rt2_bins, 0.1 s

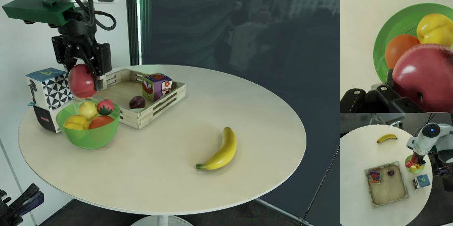R 438 3 166, 1 1 -100, -13 99 1, 74. Camera 147 -429 368, 72 49 -49, 57 -82 3

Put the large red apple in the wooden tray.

0 143 139 128 128 128 123 158
